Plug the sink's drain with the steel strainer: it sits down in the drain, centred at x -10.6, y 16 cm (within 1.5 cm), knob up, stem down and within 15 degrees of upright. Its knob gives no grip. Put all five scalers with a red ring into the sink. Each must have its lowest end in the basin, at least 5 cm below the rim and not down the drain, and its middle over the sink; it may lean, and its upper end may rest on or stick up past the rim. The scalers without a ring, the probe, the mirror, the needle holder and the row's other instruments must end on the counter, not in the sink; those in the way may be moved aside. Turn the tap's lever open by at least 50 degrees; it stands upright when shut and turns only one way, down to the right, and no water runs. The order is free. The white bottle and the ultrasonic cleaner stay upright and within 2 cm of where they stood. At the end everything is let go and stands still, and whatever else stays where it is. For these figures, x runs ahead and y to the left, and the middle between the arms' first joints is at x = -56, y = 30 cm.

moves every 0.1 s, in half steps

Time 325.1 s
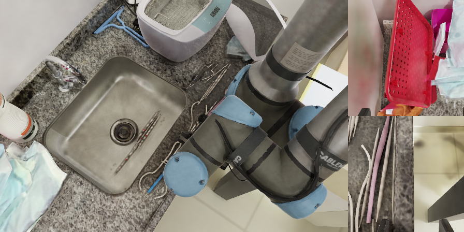C569 R527687305527586542584500446052 L406588208458587527554500584087

R512510516
R509508511
R505508506
R505510506
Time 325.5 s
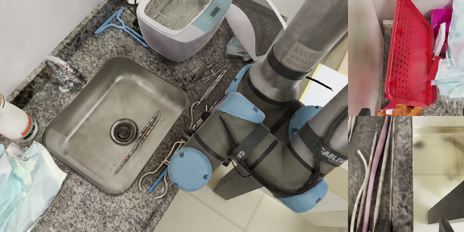C569 R529689307527586542584500446052 L406588208458587527554500584087

R502508503
R499506498
R498504497
R494502495
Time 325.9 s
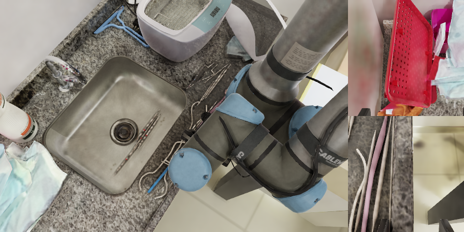C569 R529690307527586542584500446052 L406588208458587527554500584087

R489500493
R487500493
R487500493
R484500492
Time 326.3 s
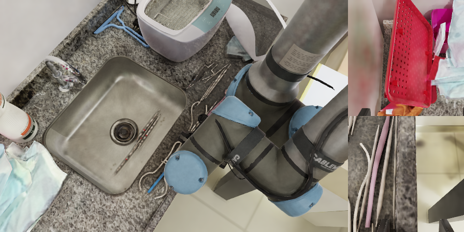C569 R527690305527586542584500446052 L406588208458587527554500584087

R484500492
R483500498
R484500502
R482500503
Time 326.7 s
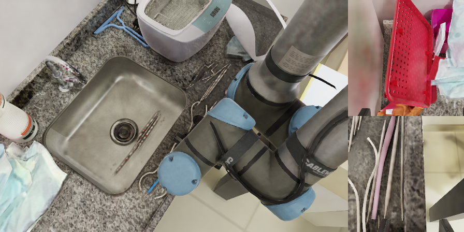C569 R524690305527586542584500446052 L406588208458587527554500584087

R482500503
R490498500
R496494498
R505492491
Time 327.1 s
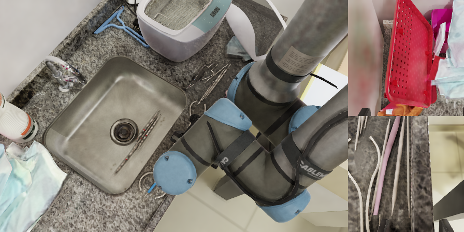C569 R522689305527586542584500446052 L406588208458587527554500584087

R512490483
R517494479
R521498481
R516502488
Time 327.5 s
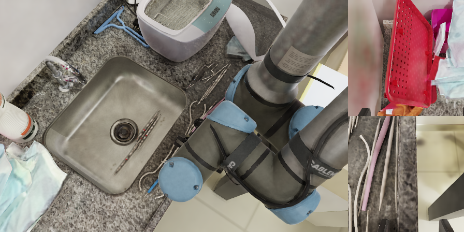C569 R525688302527586542584500446052 L406588208458587527554500584087

R511504491
R505504496
R503506498
R503506500
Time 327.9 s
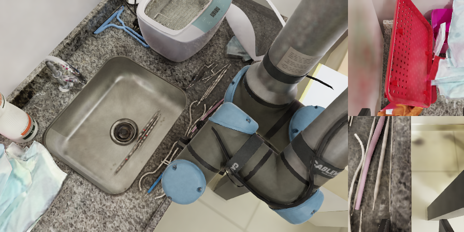C569 R526689301527587542584500446052 L406588208458587527554500584087

R503506500
R500504500
R498502501
R495502504
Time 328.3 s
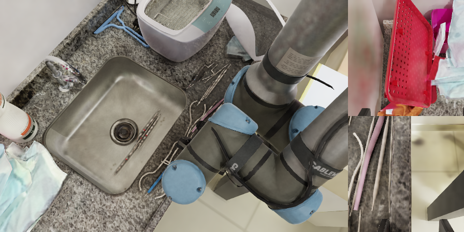C569 R526689301527586542584500446052 L406588208458587527554500584087

R491500505
R491500505
R491500505
R496496501
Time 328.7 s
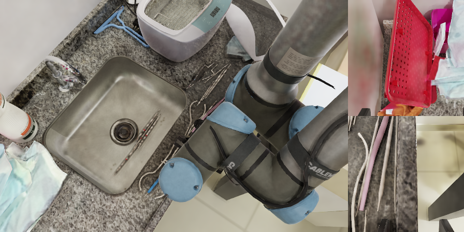C569 R524689302527586542584500446052 L406588208458587527554500584087

R497490500
R496482498
R492476496
R485474497492498503460
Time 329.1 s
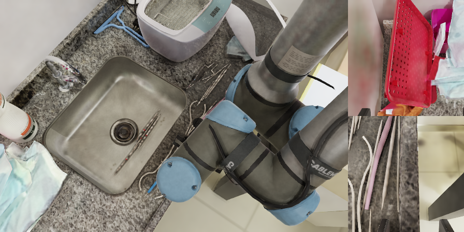C569 R524687302527586542584500446052 L406588208458587527554500584087

R480474497486496508460
R486484501488496507460
R487492503488496507472
R491500505488496507488
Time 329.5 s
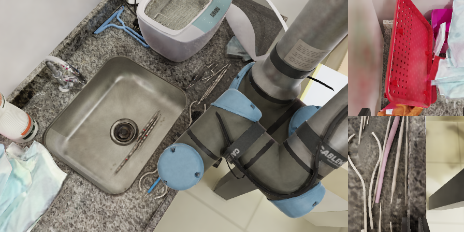C569 R521684302522591536585500448010 L406588208458587527554500584087

R486500505485496509500
R491500505486496508500
R491500505489498506500
R492500503489498506500
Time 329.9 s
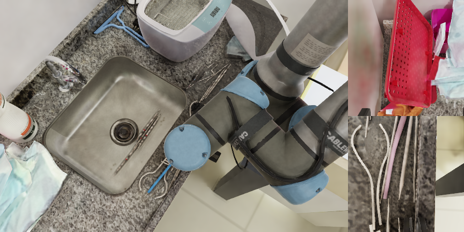C569 R519683303517594529587500450008 L406588208458587527554500584087

R492500503489498506500
R494502502489496506500
R494502502489496506500
R494502502491498505500
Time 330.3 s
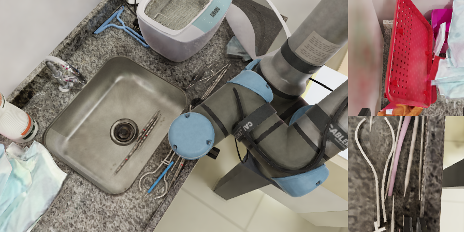C569 R517684303513597523588500452008 L406588208458587527554500584087

R494500502491498505500
R496500501492498503500
R497500500495498504500
R496502501492500503500
